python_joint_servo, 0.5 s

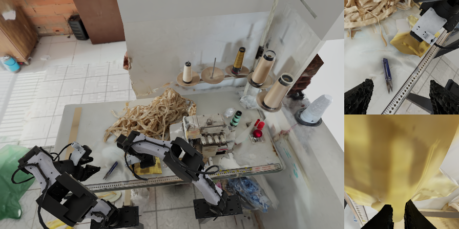R joints 55 122 93 -71 10 -40, 232 49 48, 4 -24 -97, 100 9 2, 12. L joints 48 86 66 -91 40 101, 199 290 172, 28 -65 -71, -75 -61 25, 70. Camera -111 -36 990, 54 -3 -84, -10 -99 -2
right.servo_j([0.959, 2.135, 1.629, -1.237, 0.178, -0.692])
right.gripper.move(0.012)
left.servo_j([0.838, 1.506, 1.146, -1.582, 0.704, 1.758])
left.gripper.move(0.070)

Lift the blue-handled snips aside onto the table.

right.servo_j([0.943, 2.145, 1.627, -1.275, 0.181, -0.695])
right.gripper.move(0.000)
